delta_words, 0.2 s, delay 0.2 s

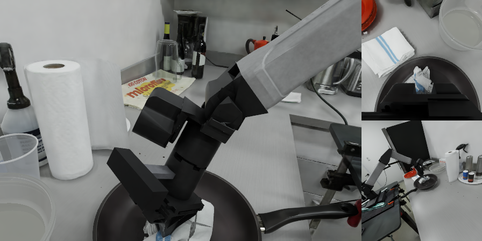R -2 354 265, -41 87 -27, -63 -6 77, 8. Camera 434, 3 47 88, 100 -7 0

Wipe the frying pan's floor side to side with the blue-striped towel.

R right 38 down 33 away 49 tipnear 1 tipright 4 close 8
